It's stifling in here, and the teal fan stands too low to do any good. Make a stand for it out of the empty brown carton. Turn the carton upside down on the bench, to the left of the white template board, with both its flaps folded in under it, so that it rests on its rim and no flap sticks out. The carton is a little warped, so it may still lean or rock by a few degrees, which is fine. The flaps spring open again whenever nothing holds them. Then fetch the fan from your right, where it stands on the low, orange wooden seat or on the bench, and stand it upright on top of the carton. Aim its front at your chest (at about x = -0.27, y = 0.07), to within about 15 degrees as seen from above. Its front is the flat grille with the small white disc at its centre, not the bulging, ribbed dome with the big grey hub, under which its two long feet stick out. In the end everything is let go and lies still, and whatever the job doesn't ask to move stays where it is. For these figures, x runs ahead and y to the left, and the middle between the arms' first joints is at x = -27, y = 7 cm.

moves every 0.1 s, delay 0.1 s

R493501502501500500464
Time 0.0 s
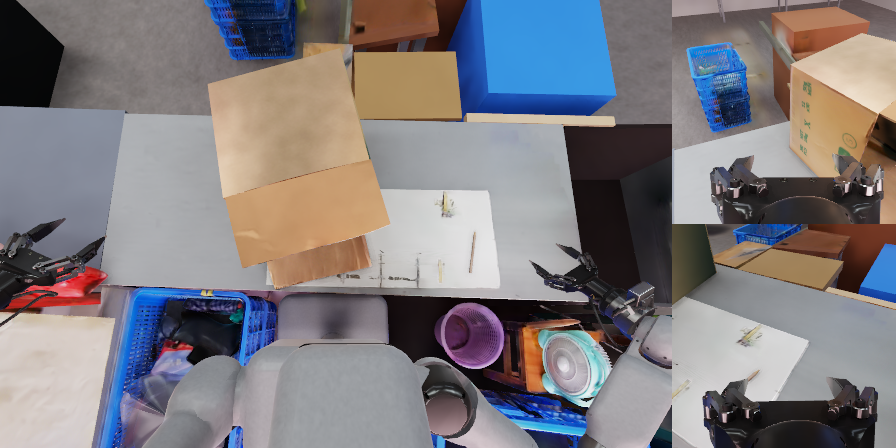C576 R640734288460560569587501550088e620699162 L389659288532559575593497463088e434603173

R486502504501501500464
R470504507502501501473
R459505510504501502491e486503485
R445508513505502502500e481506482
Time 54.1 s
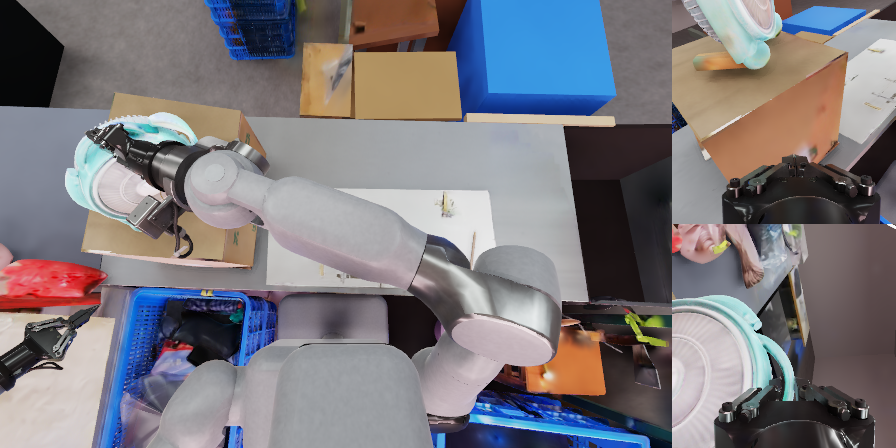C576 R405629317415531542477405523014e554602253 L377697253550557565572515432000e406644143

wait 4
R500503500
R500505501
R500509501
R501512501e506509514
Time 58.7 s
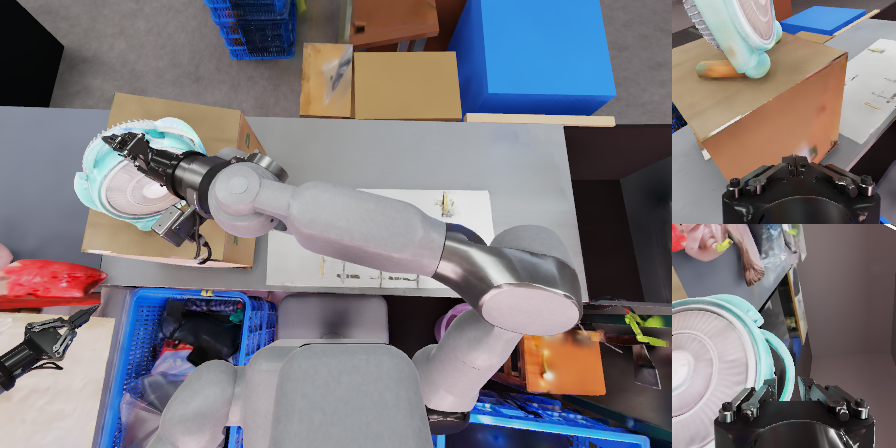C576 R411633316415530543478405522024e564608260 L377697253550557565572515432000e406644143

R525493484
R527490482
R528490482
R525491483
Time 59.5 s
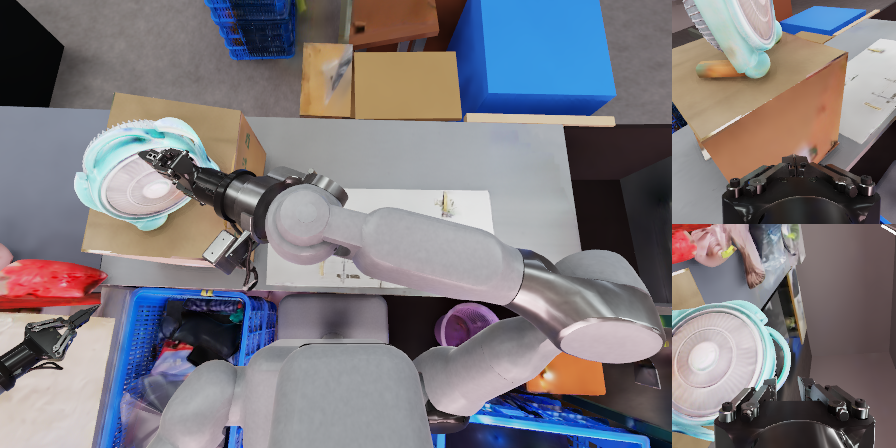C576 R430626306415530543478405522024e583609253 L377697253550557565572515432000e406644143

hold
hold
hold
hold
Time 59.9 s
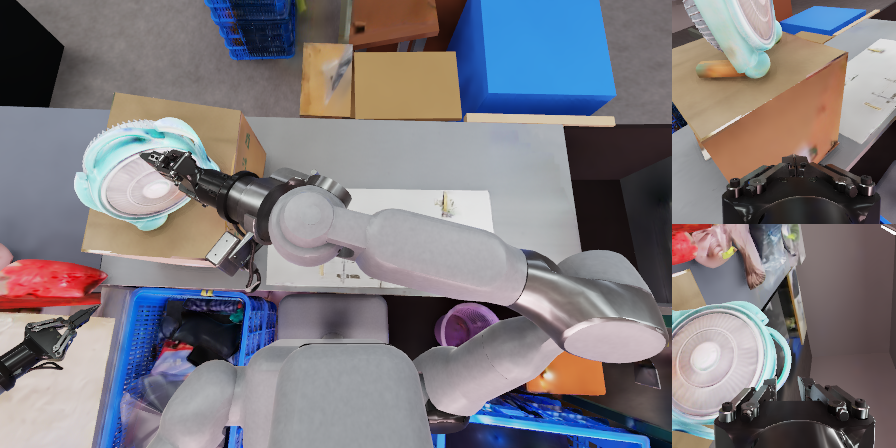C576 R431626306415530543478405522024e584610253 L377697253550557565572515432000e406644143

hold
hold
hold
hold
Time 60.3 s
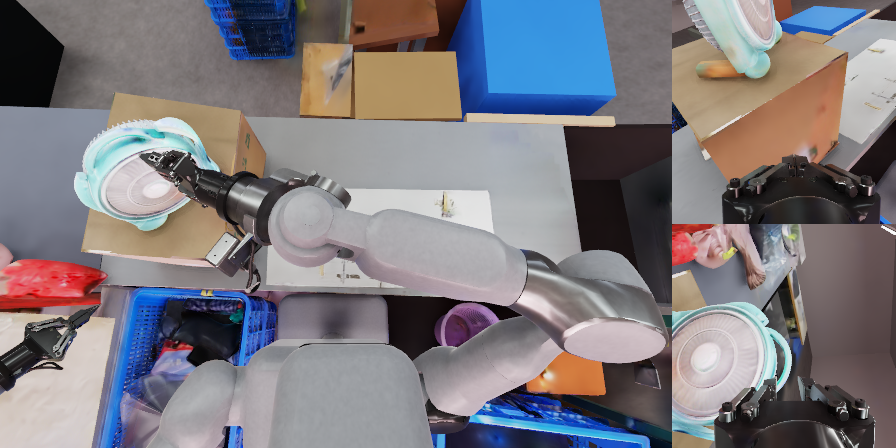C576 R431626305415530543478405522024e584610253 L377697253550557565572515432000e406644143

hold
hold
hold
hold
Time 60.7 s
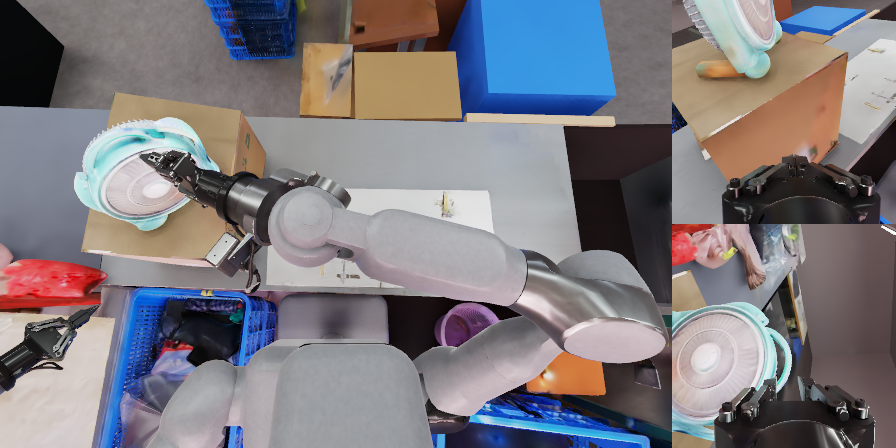C576 R431626305415530542478405522024e584610253 L377697253550557565572515432000e406644143

hold
hold
hold
hold
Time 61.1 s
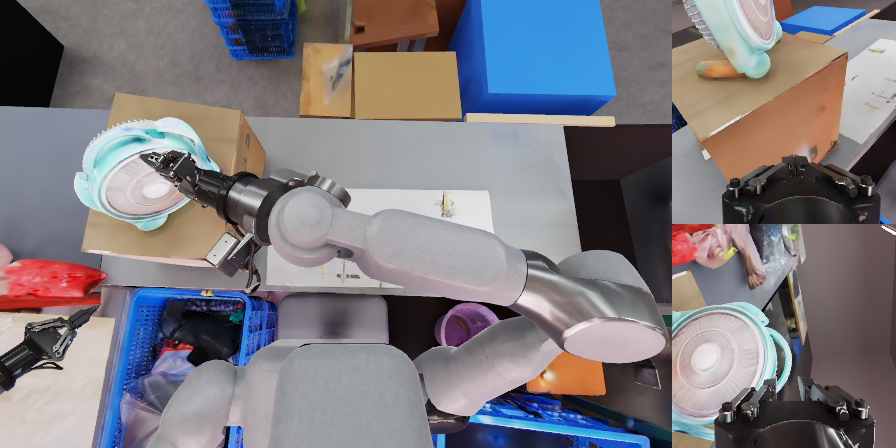C576 R431626305415530542478405522024e584610253 L377697253550557565572515432000e406644143

done
